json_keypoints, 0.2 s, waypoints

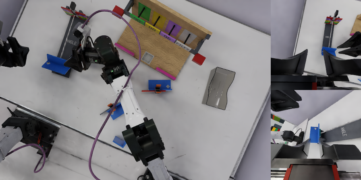R 315 247 109, -26 95 -17, 76 9 -65, 32. L 285 391 201, 75 16 -64, 22 -98 0, 62. Camera 288 -41 865, 3 1 -100, 39 -92 0
{"right": {"points": [346.4, 133.1, 129.7, 295.6, 244.8, 126.3, 335.2, 249.6, 92.4]}, "left": {"points": [195.9, 371.7, 278.7, 294.4, 351.6, 201.4, 276.6, 431.2, 201.2]}}

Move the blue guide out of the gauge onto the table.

{"right": {"points": [344.2, 140.2, 101.2, 293.4, 251.9, 96.8, 331.8, 255.6, 61.2]}, "left": {"points": [195.9, 371.7, 278.7, 294.2, 352.2, 201.4, 276.8, 430.6, 201.2]}}
